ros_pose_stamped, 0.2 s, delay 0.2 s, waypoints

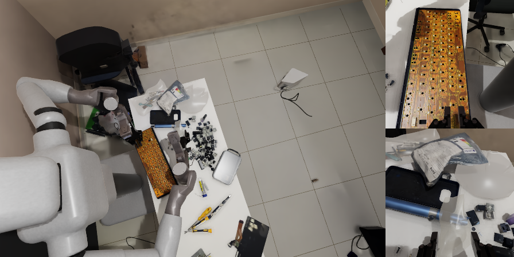R 416 147 53, 15 80 -59, 99 -7 15, 48. L 195 150 59, 12 -75 -65, -99 -15 0, 11. Camera 409 -80 1132, 7 21 -97, 96 -29 1
right_pose: {position: {x: 0.4162, y: 0.1473, z: 0.0529}, orientation: {x: -0.629, y: -0.632, z: -0.375, w: 0.256}}
right_gripper: {position: 0.0478}
left_pose: {position: {x: 0.1954, y: 0.1503, z: 0.0586}, orientation: {x: 0.690, y: -0.589, z: 0.318, w: 0.274}}
left_gripper: {position: 0.0110}

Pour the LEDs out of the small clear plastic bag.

right_pose: {position: {x: 0.4631, y: 0.1646, z: 0.0529}, orientation: {x: -0.731, y: -0.558, z: -0.333, w: 0.207}}
right_gripper: {position: 0.0447}
left_pose: {position: {x: 0.1961, y: 0.1491, z: 0.0587}, orientation: {x: 0.691, y: -0.589, z: 0.318, w: 0.274}}
